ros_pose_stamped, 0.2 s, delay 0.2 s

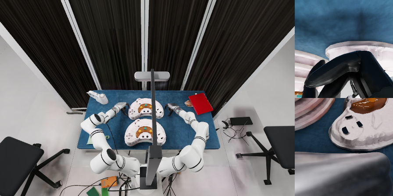R 530 -180 18, -20 61 -77, 97 24 -7, 75, tips -19 81 133, -29 142 144, -35 81 101, -52 80 94, -58 82 63. L 513 185 49, -16 -64 -75, 98 -19 -5, 71, tips 12 79 137, 23 137 149, 29 81 93, 42 77 76, 60 72 74. Camera -174 23 1278, 56 -1 -83, 1 -100 2
right_pose: {position: {x: 0.5299, y: -0.1800, z: 0.0183}, orientation: {x: -0.590, y: -0.732, z: -0.185, w: 0.286}}
right_gripper: {position: 0.0750}
right_thumb: {thumb_x: -0.0194, thumb_y: 0.0814, thumb_z: 0.1331}
right_index: {index_x: -0.0292, index_y: 0.1422, index_z: 0.1439}
right_middle: {middle_x: -0.0348, middle_y: 0.0807, middle_z: 0.1006}
right_ring: {ring_x: -0.0521, ring_y: 0.0795, ring_z: 0.0940}
right_little: {little_x: -0.0583, little_y: 0.0820, little_z: 0.0626}
left_pose: {position: {x: 0.5126, y: 0.1849, z: 0.0487}, orientation: {x: 0.715, y: 0.602, z: -0.289, w: 0.207}}
left_gripper: {position: 0.0710}
left_thumb: {thumb_x: 0.0115, thumb_y: 0.0793, thumb_z: 0.1368}
left_index: {index_x: 0.0235, index_y: 0.1368, index_z: 0.1487}
left_middle: {middle_x: 0.0294, middle_y: 0.0809, middle_z: 0.0925}
left_ring: {ring_x: 0.0417, ring_y: 0.0774, ring_z: 0.0760}
left_little: {little_x: 0.0602, little_y: 0.0723, little_z: 0.0736}

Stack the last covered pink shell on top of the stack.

right_pose: {position: {x: 0.5299, y: -0.1797, z: 0.0183}, orientation: {x: -0.590, y: -0.732, z: -0.185, w: 0.286}}
right_gripper: {position: 0.0801}
right_thumb: {thumb_x: -0.0192, thumb_y: 0.0821, thumb_z: 0.1325}
right_little: {little_x: -0.0583, little_y: 0.0820, little_z: 0.0627}
left_pose: {position: {x: 0.5054, y: 0.2101, z: 0.0360}, orientation: {x: 0.729, y: 0.594, z: -0.284, w: 0.188}}
left_gripper: {position: 0.0801}
left_thumb: {thumb_x: 0.0115, thumb_y: 0.0791, thumb_z: 0.1370}
left_index: {index_x: 0.0235, index_y: 0.1362, index_z: 0.1487}
